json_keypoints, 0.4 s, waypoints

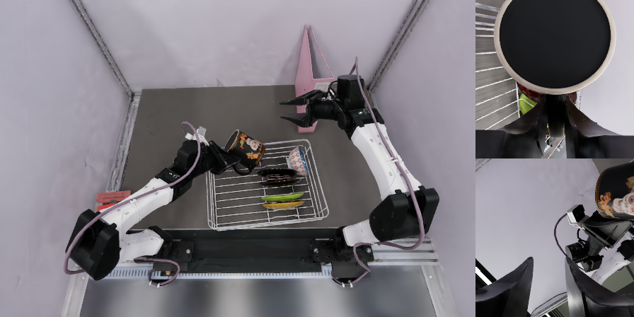R 349 -105 349, 43 83 -36, -57 -6 -82, 37. L 269 53 191, 62 -67 -41, 4 -50 87, 19. Camera -154 16 964, 48 3 -88, 0 -100 -3
{"right": {"points": [297.6, -204.2, 392.5, 365.5, -103.3, 372.1, 332.7, -106.8, 325.6]}, "left": {"points": [193.9, 132.7, 240.5, 269.5, 43.1, 208.3, 268.0, 62.3, 174.7]}}

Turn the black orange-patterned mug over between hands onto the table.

{"right": {"points": [296.7, -204.8, 392.2, 363.9, -103.4, 372.6, 331.6, -106.6, 326.4]}, "left": {"points": [218.4, 123.1, 249.3, 292.3, 28.3, 242.8, 291.7, 31.2, 223.1]}}
